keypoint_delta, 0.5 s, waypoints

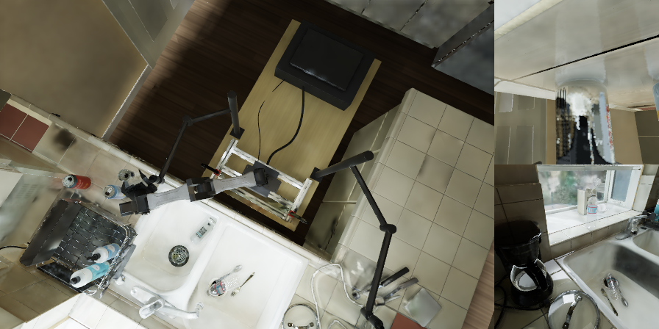R -544 1142 120, -45 58 68, -85 -5 -52, 74. Camera 1233, 0 99 15, 100 0 0

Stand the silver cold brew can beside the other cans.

R540462442493512489502506494
